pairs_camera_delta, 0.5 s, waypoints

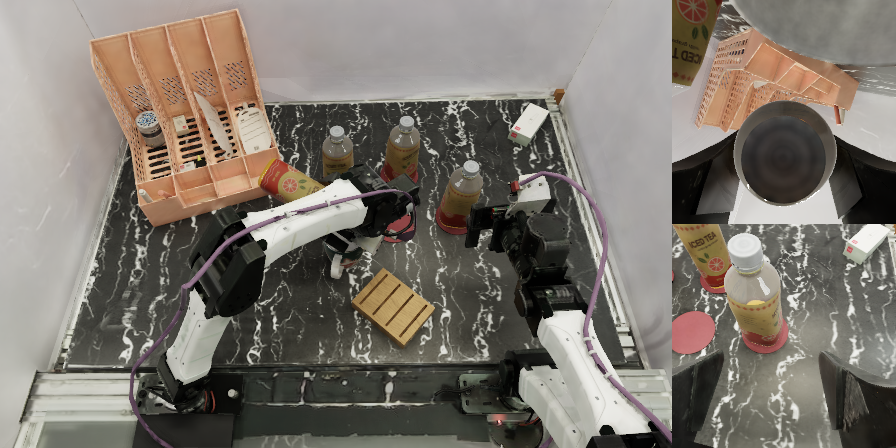R 304 -17 901, -8 -67 74, 99 -10 2, 91. L -43 -45 934, -40 -11 91, -51 85 -13, 67. Camera 938, -3 -51 -86

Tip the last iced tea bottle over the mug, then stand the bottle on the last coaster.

R: position x=+0 y=+0 z=+0 | L: position x=-1 y=+1 z=-1 rotation rx=-0.3 ry=-0.4 rz=+0.2 grip=-42
